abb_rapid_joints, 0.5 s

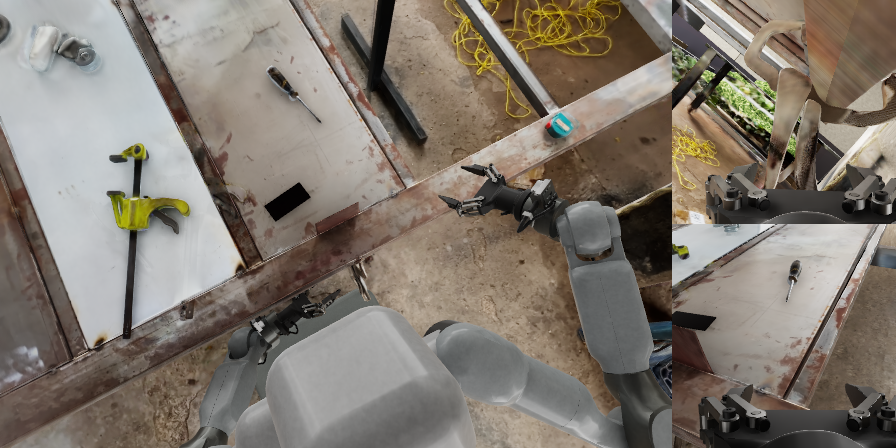R joints 41 -54 -66 124 55 -32 -51, 300 -448 139, 75 32 -58, 39 -92 1, 89. L joints 59 -65 18 -73 -50 -6 53, 273 -122 -160, 17 -98 8, -76 -8 65, 89. Camera 87 -35 1103, 25 -14 -96, -48 -88 0
T_ROB_R: MoveAbsJ [41.4,-53.7,-65.8,123.6,55.2,-31.7,-50.9], vmax, fine, tool0;
T_ROB_R: g_MoveTo 89.4;
T_ROB_L: MoveAbsJ [59.1,-64.9,18.2,-72.9,-49.6,-6.2,52.6], vmax, fine, tool0;
T_ROB_L: g_MoveTo 89.4;

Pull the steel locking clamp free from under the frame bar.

T_ROB_L: MoveAbsJ [58.7,-67.9,18.6,-70.9,-47.6,-10.1,50.8], vmax, fine, tool0;
